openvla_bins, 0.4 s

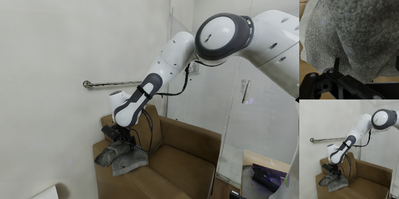R -131 287 638, 10 93 34, -73 -16 66, 88. Camera 399, 2 -98 -21

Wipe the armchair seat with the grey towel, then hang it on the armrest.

128 128 129 129 128 128 253
